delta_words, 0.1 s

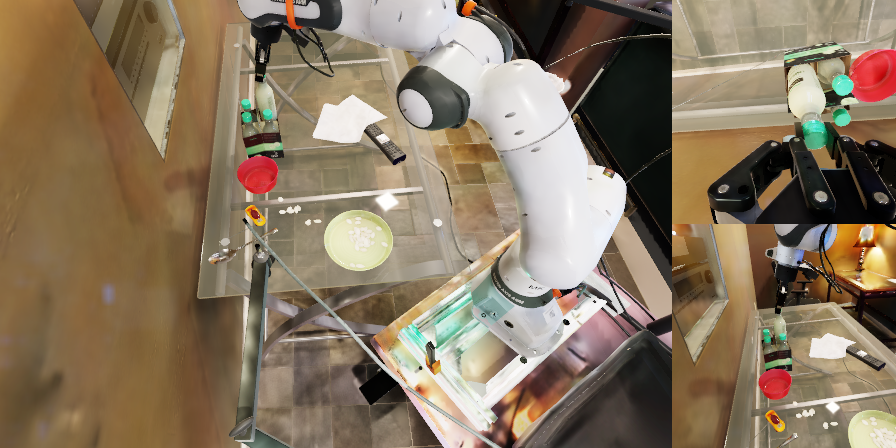R -206 646 878, -27 96 0, 1 0 -100, 26. Camera 898, 0 85 53, 100 0 0

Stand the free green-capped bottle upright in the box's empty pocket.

R left 2 down 35 away 1 tipaway 0 close 26
